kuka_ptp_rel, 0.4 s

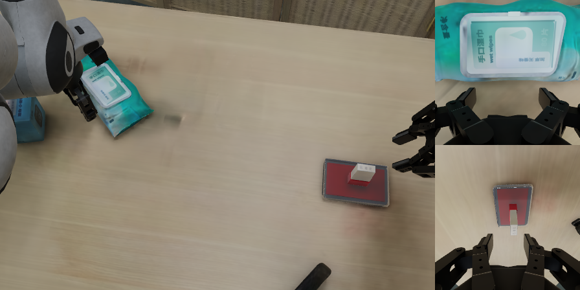R joints -14 15 -2 -125 37 125 5, 519 -295 141, 0 50 -86, -100 1 1, 41. L joints -2 31 10 -118 -11 148 14, 585 334 34, 1 -1 -100, -68 -73 0, 80. Camera 115 -35 893, 44 7 -90, 16 -99 0

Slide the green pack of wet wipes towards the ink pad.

R: PTP_REL {A1 7.73, A2 -5.03, A3 1.80, A4 -5.84, A5 -11.13, A6 9.28, A7 17.95}
R: GRIP(0.5)
L: PTP_REL {A1 0.09, A2 2.18, A3 -1.11, A4 4.27, A5 1.38, A6 -1.91, A7 8.74}
